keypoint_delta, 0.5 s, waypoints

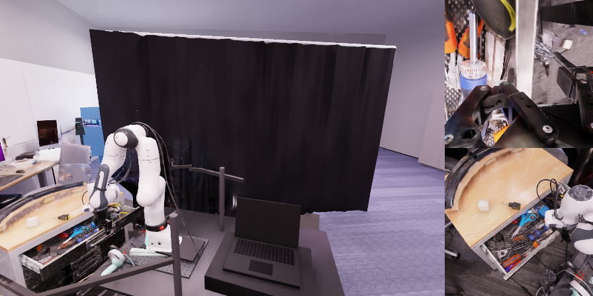R -737 833 1166, 4 100 -1, 91 -4 -40, 54. Camera 755, 0 24 97, 100 0 0

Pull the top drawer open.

R525498486511502494502498496
